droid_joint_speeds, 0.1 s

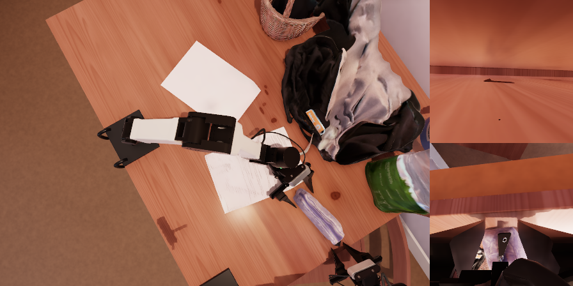R joints -24 131 92 -64 -39 -113, 389 -354 13, 8 66 -75, -99 14 1, 41. L joints -40 141 81 36 38 11, 373 -153 20, 14 -94 -31, 99 16 -3, 74. Camera 154 47 913, 7 11 -99, 86 -51 0

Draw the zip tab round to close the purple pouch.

[-0.14, -0.02, 0.20, -0.34, 0.03, -0.16, 0.52, 0.11, -0.21, -0.34, 0.07, 0.11, 0.06, 0.15]
